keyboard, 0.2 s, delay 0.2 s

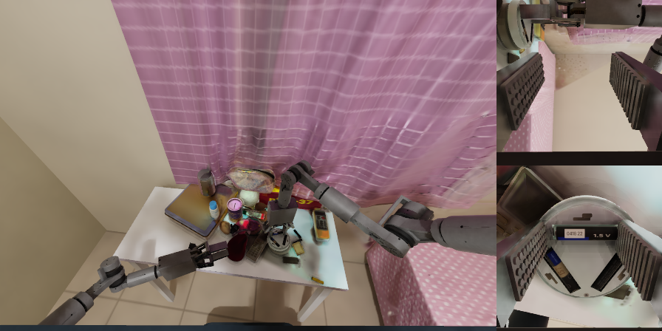R 118 759 412, 0 100 1, 98 0 19, 51. L -81 668 301, 95 0 32, 0 -100 0, 49. Base. Camera 825, 0 68 73, 100 0 0

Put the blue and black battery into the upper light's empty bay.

R> a2 r9 w2 x15 L> x1
